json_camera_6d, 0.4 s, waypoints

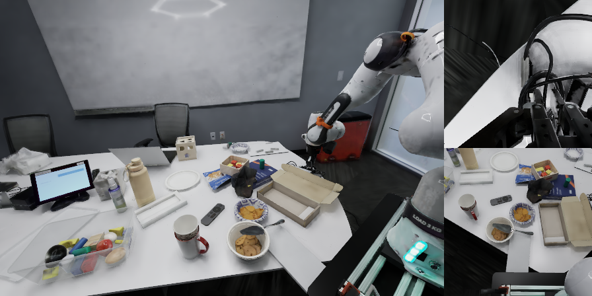R 526 124 1069, 7 90 43, -64 37 -67, 16. Camera 626, -7 -91 -41
{"arm": {"position": [0.526, 0.124, 1.069], "rotation": [0.763, 0.225, -0.606, -0.642, 0.370, -0.671], "gripper": 0.016}}

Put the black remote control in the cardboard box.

{"arm": {"position": [0.510, 0.074, 1.035], "rotation": [0.733, 0.234, -0.638, -0.676, 0.352, -0.648], "gripper": 0.015}}
